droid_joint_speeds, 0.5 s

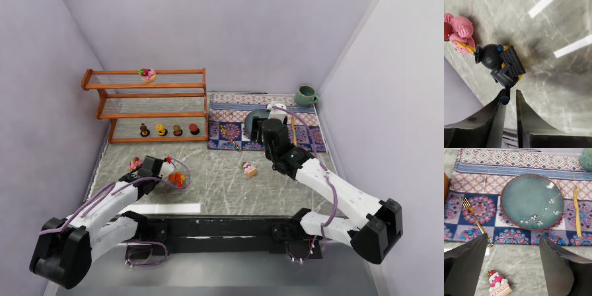R joints 36 66 51 -8 36 12, 335 -175 248, 95 -4 -32, -3 -100 4, 68. L joints -20 59 23 -29 -26 33, 201 327 48, 51 27 -82, -57 -60 -56, 15. Camera -122 8 859, 52 -2 -86, -2 -100 2

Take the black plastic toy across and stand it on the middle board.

[0.08, 0.27, 0.26, -0.03, -0.31, 0.36, 0.23, -0.04, -0.14, 0.27, -0.31, 0.05, 0.04, 1.00]
